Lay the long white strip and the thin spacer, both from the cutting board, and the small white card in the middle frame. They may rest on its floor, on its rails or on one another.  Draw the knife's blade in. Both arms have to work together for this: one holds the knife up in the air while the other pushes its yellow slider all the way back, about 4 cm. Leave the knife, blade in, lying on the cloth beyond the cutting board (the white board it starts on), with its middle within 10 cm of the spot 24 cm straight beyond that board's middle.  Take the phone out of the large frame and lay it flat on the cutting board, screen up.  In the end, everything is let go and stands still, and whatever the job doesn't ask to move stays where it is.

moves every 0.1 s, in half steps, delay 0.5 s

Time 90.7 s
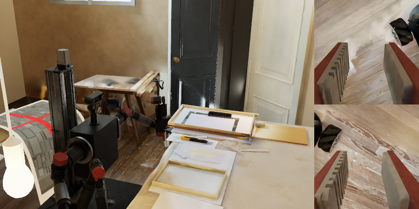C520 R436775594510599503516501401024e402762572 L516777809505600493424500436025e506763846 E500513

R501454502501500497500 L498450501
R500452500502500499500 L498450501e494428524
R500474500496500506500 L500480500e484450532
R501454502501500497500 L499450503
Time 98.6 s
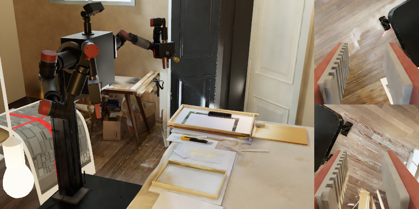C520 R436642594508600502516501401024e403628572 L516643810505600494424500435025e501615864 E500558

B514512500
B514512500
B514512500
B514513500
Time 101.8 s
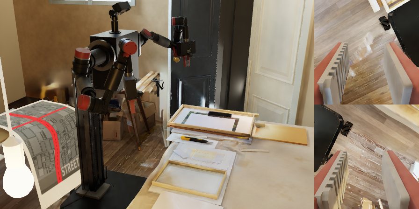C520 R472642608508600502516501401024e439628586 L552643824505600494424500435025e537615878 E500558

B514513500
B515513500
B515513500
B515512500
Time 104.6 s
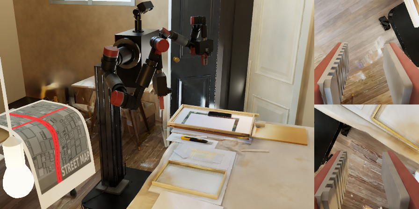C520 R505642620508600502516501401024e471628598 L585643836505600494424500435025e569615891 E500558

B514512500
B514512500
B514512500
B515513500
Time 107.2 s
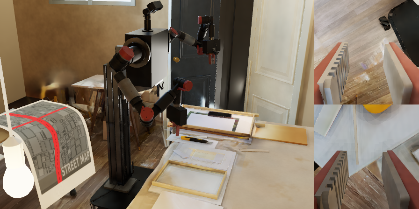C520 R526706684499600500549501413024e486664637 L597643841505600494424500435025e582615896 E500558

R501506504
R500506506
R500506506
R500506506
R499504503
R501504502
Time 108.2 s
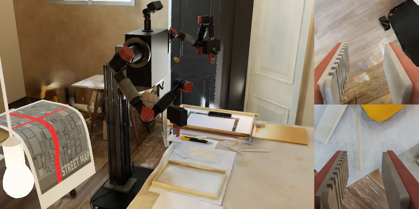C520 R527708685499600500549500413024e486665638 L597643841505600494424500435025e582615896 E500558

R499508503
R500504500
R500504500
R500504500
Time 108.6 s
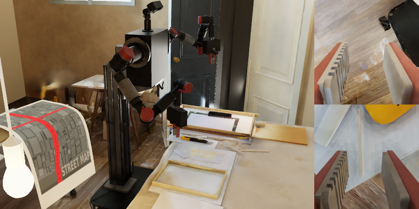C520 R527710686499600500550500413024e485665638 L597643841505600494424500435025e582615896 E500558

R500504500
R500506500
R500506500
R500504500
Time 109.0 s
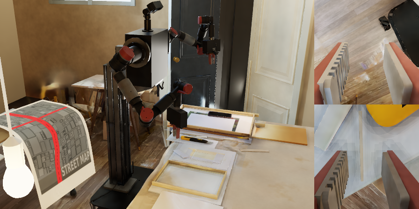C520 R527711686499600500550500413024e485666639 L597643841505600494424500435025e582615896 E500558

R500504500
R500506500
R500506500
R500504500
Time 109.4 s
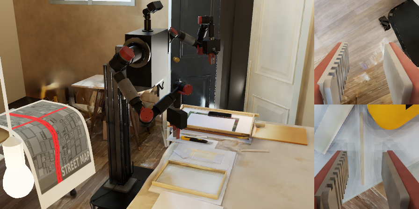C520 R527712687500600500550500414024e484666639 L597643841505600494424500435025e582615896 E500558

R500504500
R500506500
R500506500
R500504500
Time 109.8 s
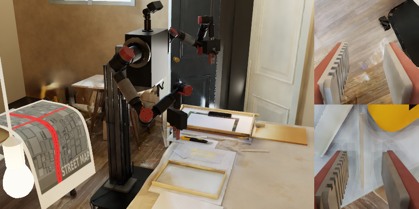C520 R527714687499600500550500413024e484666639 L597643841505600494424500435025e582615896 E500558

R500504500
R500506500
R500506500
R500500500
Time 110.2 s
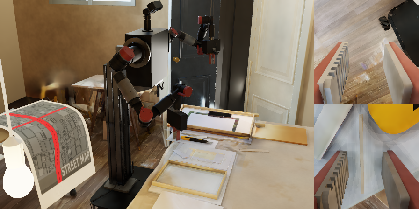C520 R527715687499600500550500413024e483666639 L597643841505600494424500435025e582615896 E500558

R500500500
R500494500
hold
hold
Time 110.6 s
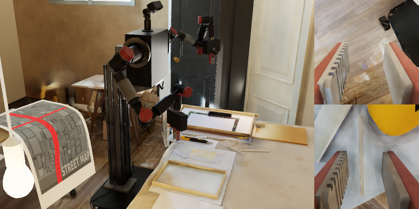C520 R527715687500600500550500413024e483666638 L597643841505600494424500435025e582615896 E500558

hold
R500498500500502500495
R500500500500502500495
R500500500500500500490
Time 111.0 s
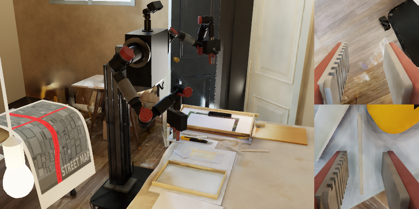C520 R527715686499600500550500413024e483666638 L597643841505600494424500435025e582615896 E500558

R500498500500500500490
R500500500500500500492
R500500500502500499494
R500498500500500500495
R500500500500500500495
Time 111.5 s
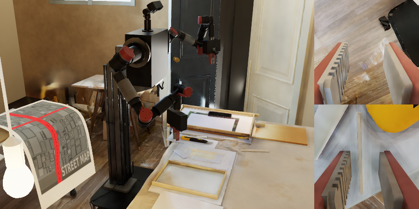C520 R527715686499600500550500413017e483666638 L597643841505600494424500435025e582615896 E500558

hold
hold
hold
R500498500500500500505
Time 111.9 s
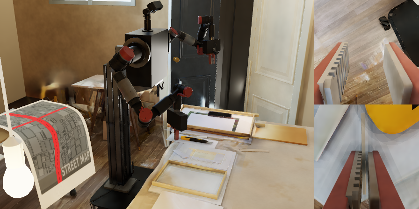C520 R527715686499600500550501413004e483666638 L597643841505600494424500435025e582615896 E500558

R500460487
R499424475
R498416456
R495422440
R499460462
R500490489
hold
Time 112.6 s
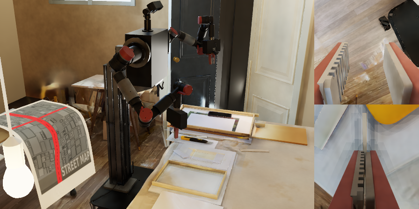C520 R526712686499600501551501414001e484666638 L597643841505600494424500435025e582615896 E500558

hold
hold
R509500484500514500500e493498494
R531504441503550501500e478498481
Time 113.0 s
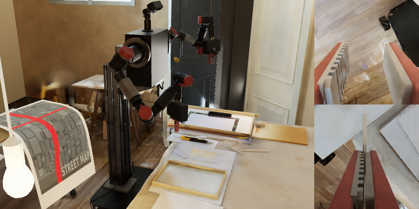C520 R526697676500600500549500413001e487661632 L597643841505600494424500435025e582615896 E500558

R551510379505592502500e457494465
R548516315503626503500e439490450
R524520262501646502500e428484444
R487518231499650503500e421478442
R446512228497646503500e422472446
R419506259495628504500e432470455
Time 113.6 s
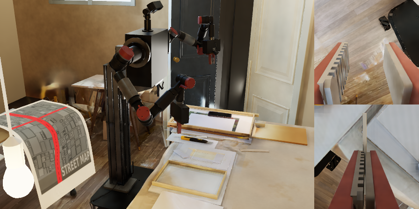C520 R531698667499600502526502403001e484660629 L597643841505600494424500435025e582615896 E500558

R416500316497598503500e446472465
R441498392498558501500e467482480
R475498460498520501500e485494493
R495500493
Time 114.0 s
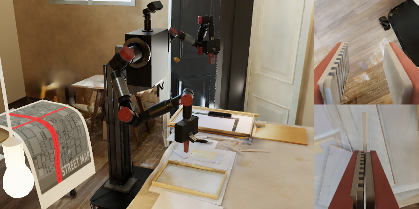C520 R535702624501600504437503422001e471657620 L597643841505600494424500435025e582615896 E500558

hold
hold
hold
R500510500
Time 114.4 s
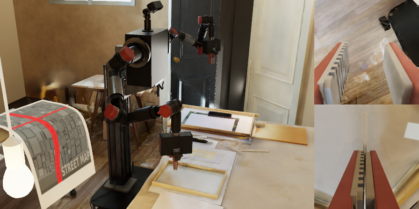C520 R519702584500600501401500485001e460652612 L598643841505600494424500435025e582615896 E500558

R501522502
R501528502
R501528502
R501528502
R498524501
R498512501500502500514
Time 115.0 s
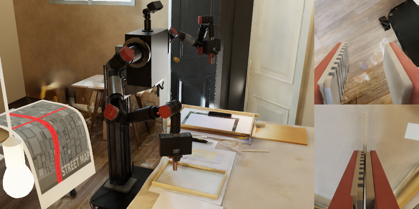C520 R518703583500600500401500486001e459652613 L598643841505600494424500435025e582615896 E500558

R500502500500502500513
R500500500500500500507
hold
hold
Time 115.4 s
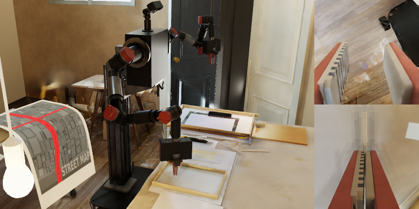C520 R519709584501600500401501487001e458654614 L598643841505600494424500435025e582615896 E500558

hold
R502470510500500500506
R503440518500500500506
R506438528500500500516
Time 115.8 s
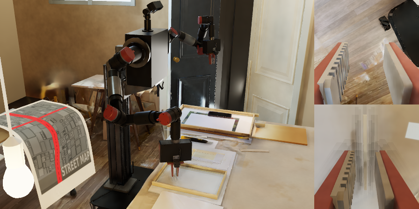C520 R518710584500600500401500487014e458654614 L598643841505600494424500435025e582615896 E500558

R505450537500500500514
R503472525500498500506
R502494506
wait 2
R507502512500496500500e503502503
